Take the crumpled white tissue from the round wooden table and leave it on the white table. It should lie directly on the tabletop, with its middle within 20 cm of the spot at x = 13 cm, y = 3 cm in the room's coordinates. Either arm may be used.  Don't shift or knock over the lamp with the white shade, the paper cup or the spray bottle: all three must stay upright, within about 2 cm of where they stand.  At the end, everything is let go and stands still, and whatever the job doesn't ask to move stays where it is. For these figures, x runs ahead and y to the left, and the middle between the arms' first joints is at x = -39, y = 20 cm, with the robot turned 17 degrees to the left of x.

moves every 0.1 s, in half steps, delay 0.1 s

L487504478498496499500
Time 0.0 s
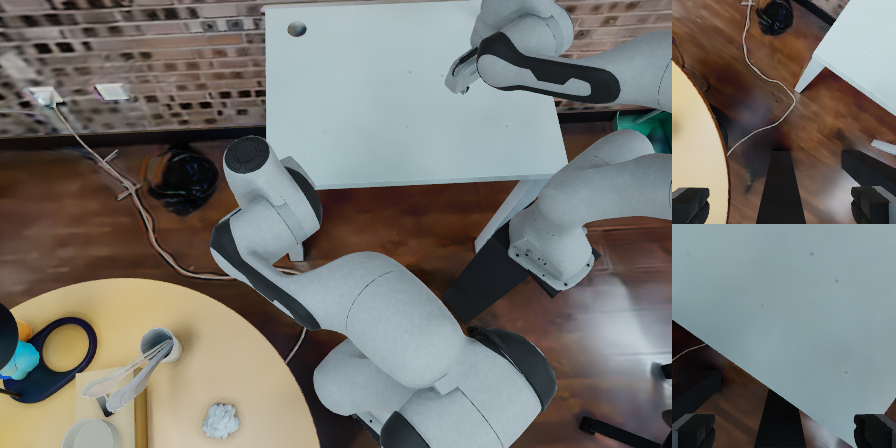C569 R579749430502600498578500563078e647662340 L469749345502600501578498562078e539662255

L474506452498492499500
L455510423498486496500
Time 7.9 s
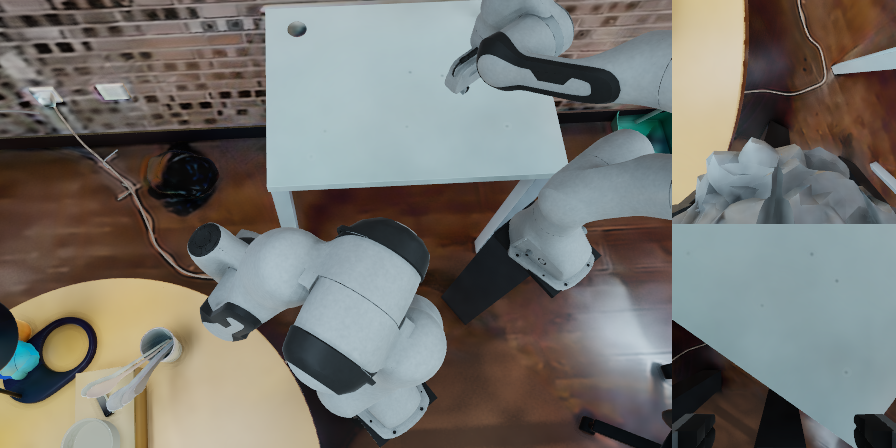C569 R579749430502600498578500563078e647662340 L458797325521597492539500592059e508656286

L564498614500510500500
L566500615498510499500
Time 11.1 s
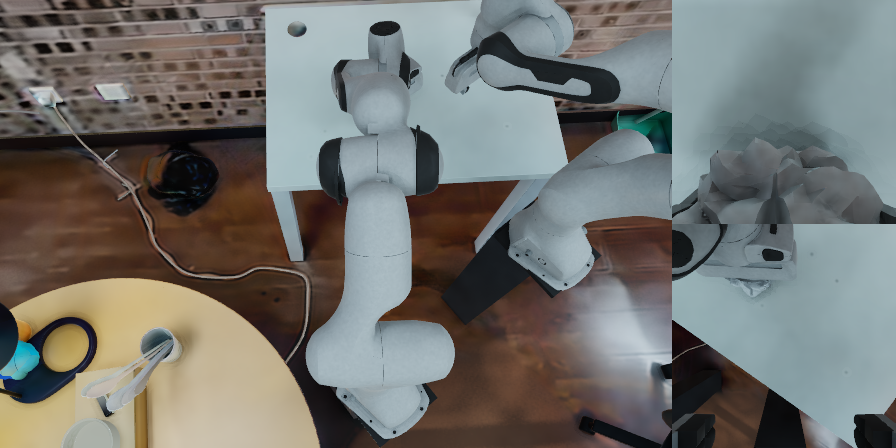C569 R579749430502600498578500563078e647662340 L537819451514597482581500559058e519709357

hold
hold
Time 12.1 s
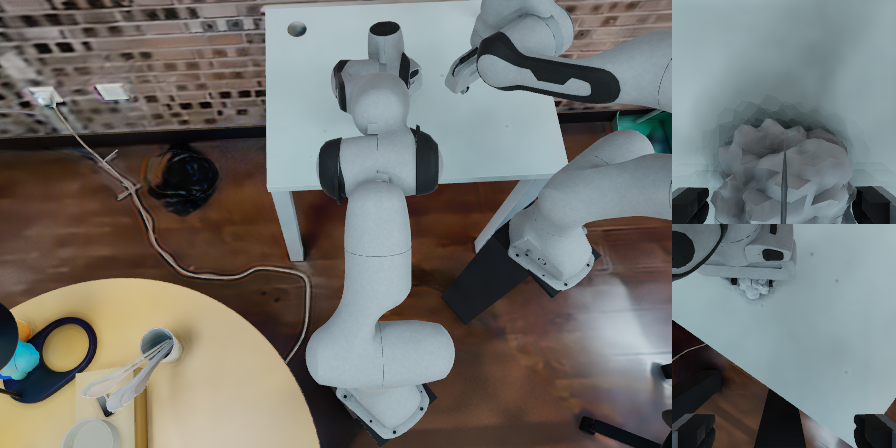C569 R579749430502600498578500563078e647662340 L537819451513598482581500559079e519709357

hold
hold
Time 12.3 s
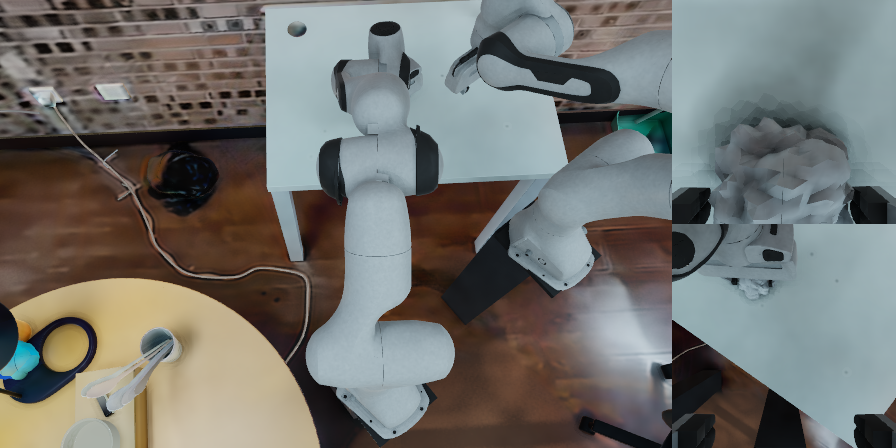C569 R579749430502600498578500563078e647662340 L537819451513598482581500559077e519709357

hold
hold
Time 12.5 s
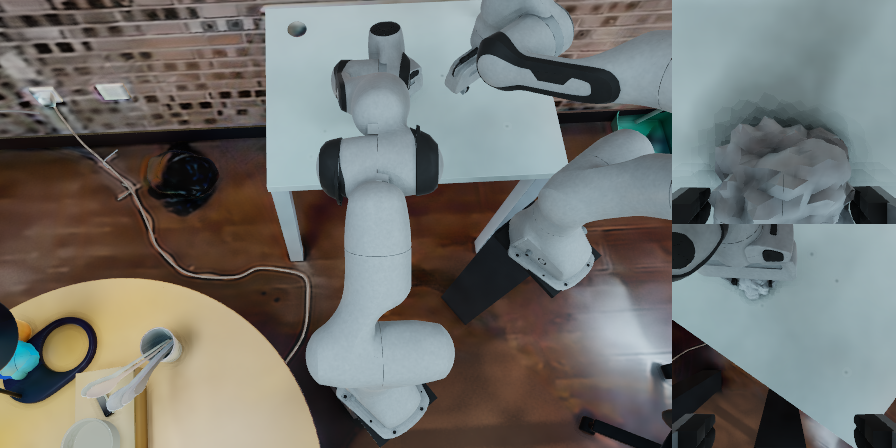C569 R579749430502600498578500563078e647662340 L537819451513598482581500559077e519709357

L500480500
L500462500
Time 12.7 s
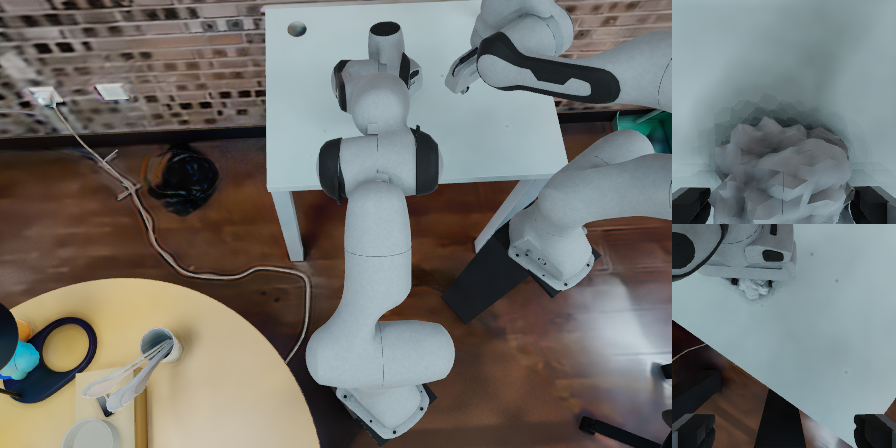C569 R579749430502600498578500563078e647662340 L537819451513598482581500559077e519709357

L498432499
L500420497
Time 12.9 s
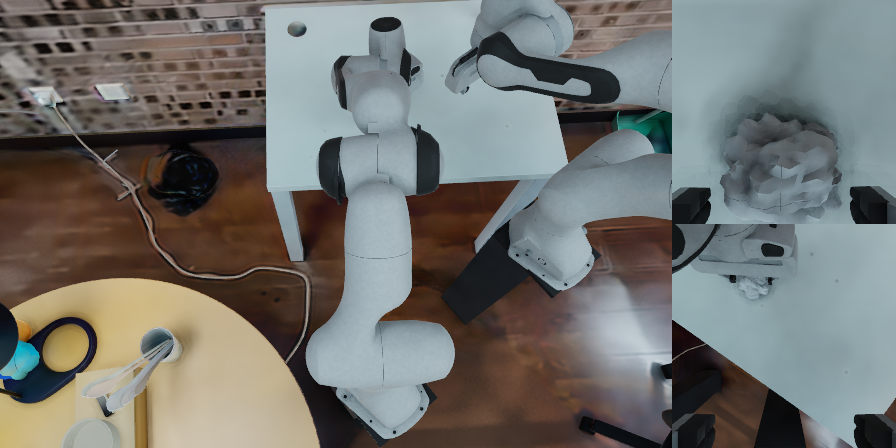C569 R579749430502600498578500563078e647662340 L537814452513598483581500558077e519706356

L500424497
L501434496
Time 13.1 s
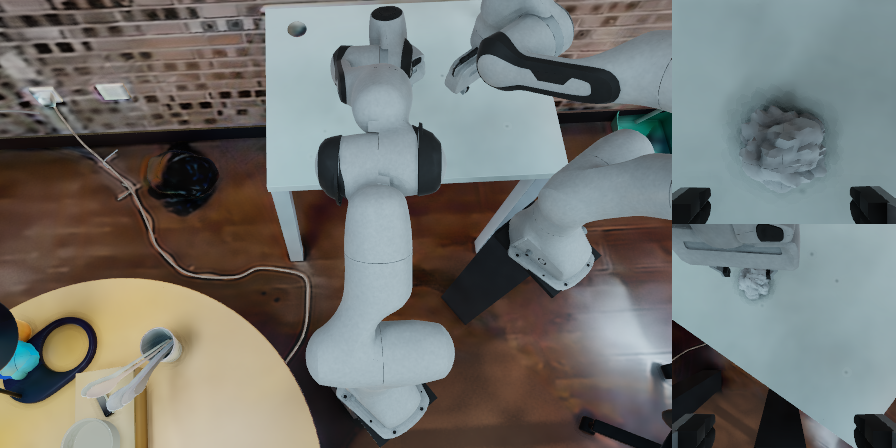C569 R579749430502600498578500563078e647662340 L537805452513598483581500558077e519701354

L502470497
L501492498
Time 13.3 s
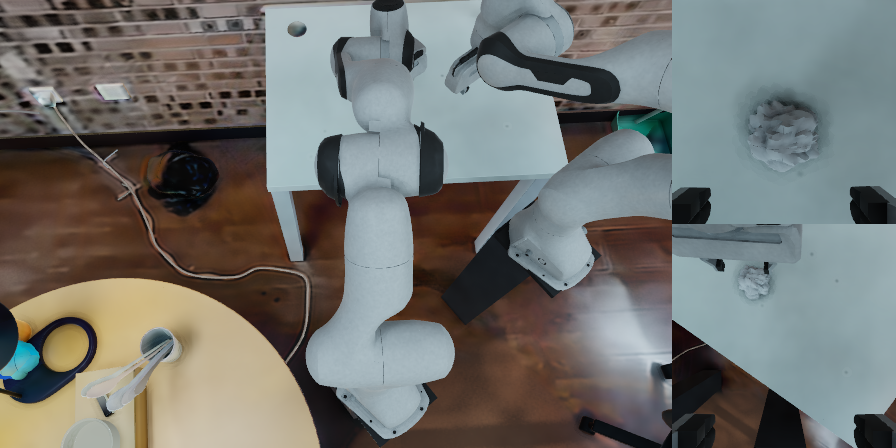C569 R579749430502600498578500563078e647662340 L537799452513598483581500558077e519698352

L501508498
hold
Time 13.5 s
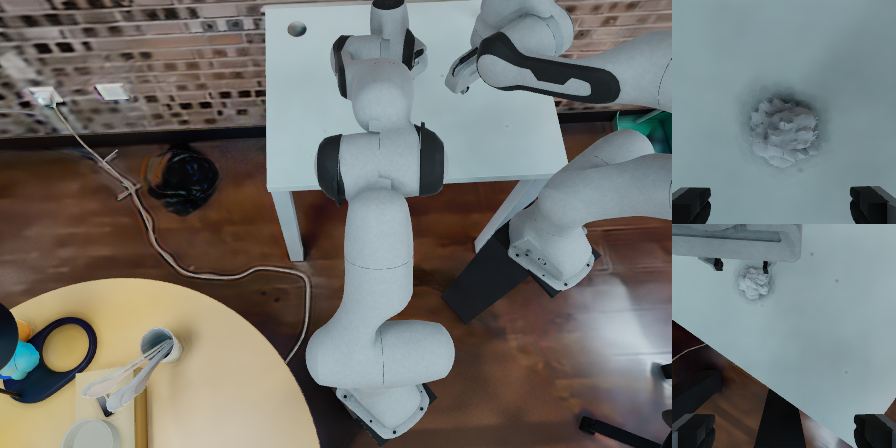C569 R579749430502600498578500563078e647662340 L537799451513598482581500558077e519698352

hold
hold
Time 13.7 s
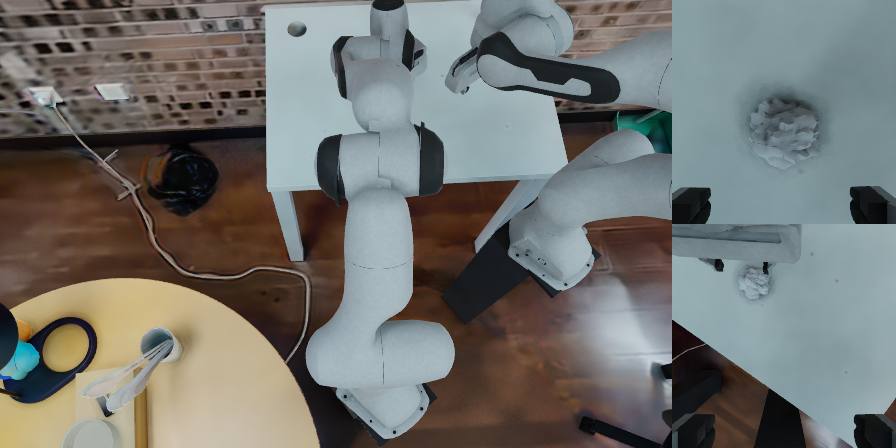C569 R579749430502600498578500563078e647662340 L537799451513598482581500558077e519698352

hold
hold
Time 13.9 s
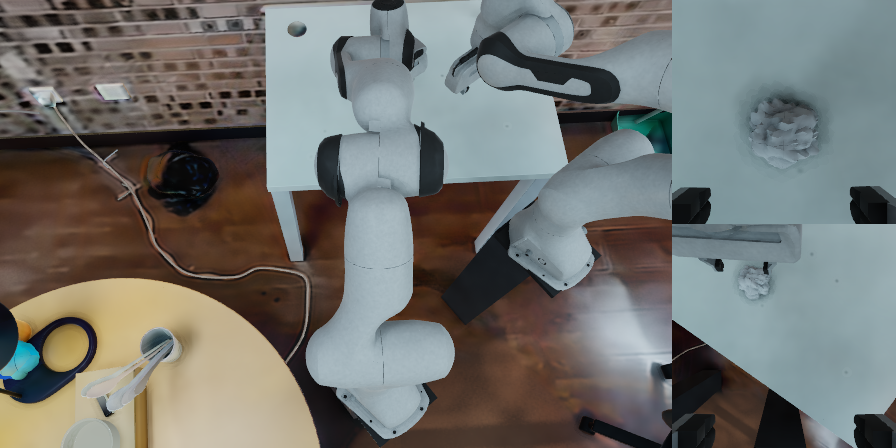C569 R579749430502600498578500563078e647662340 L537799451513598482581500559077e519698352

hold
hold
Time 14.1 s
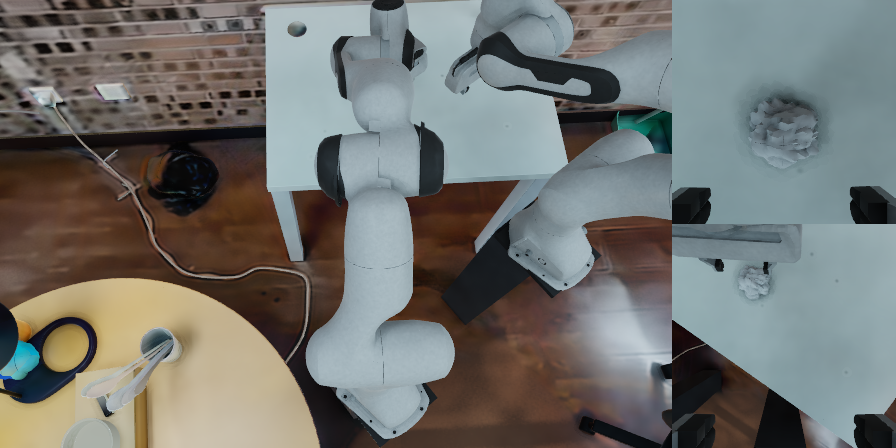C569 R579749430502600498578500563078e647662340 L537799451513598482581500559077e519698352

hold
hold
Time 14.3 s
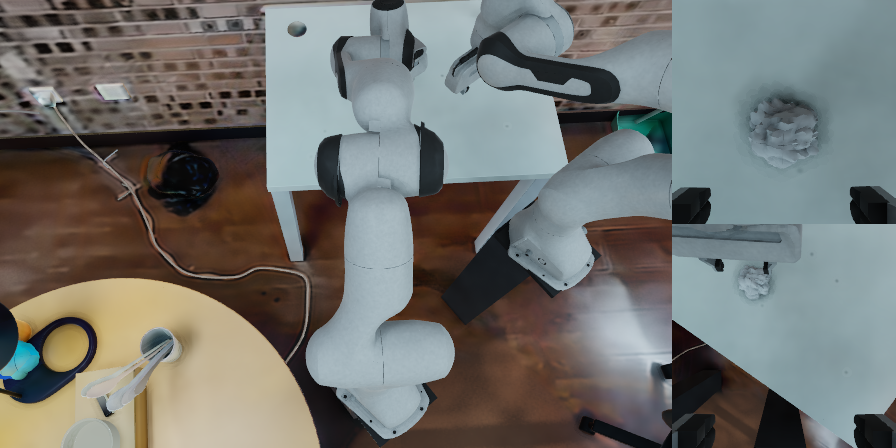C569 R579749430502600498578500563078e647662340 L537799451513598482581500559077e519698352

hold
hold
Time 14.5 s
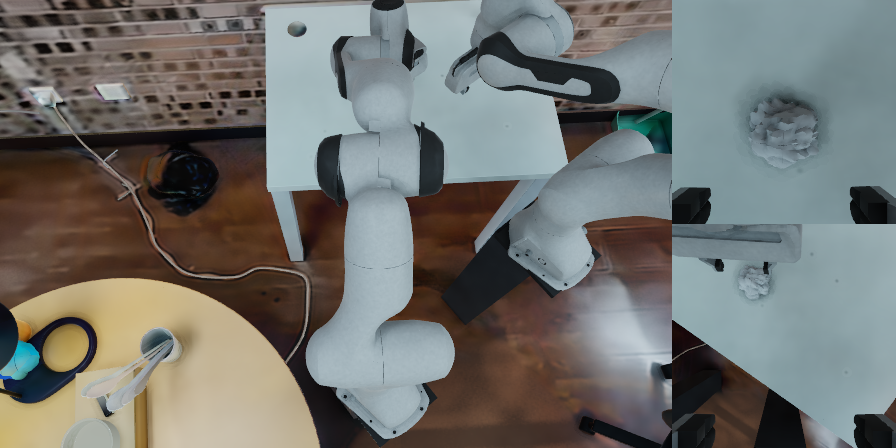C569 R579749430502600498578500563078e647662340 L537799451513598482581500559077e519698352

hold
hold
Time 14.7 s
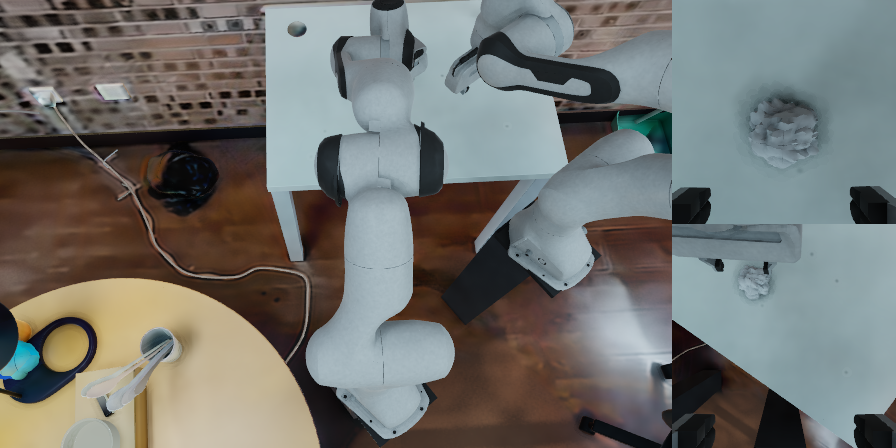C569 R579749430502600498578500563078e647662340 L537799451513598482581500559077e519698352

done
